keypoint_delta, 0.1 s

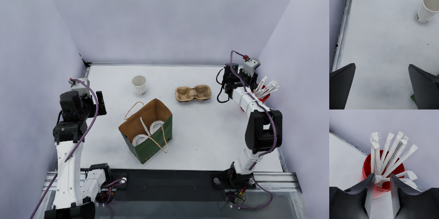R 444 748 602, 90 21 39, 43 -28 -86, 27. L -318 689 439, -10 51 86, 99 0 11, 91. Camera 965, 0 86 52, 100 1 0

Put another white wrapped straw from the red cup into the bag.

R505505502493511507501505503 L500500500505500500496501499
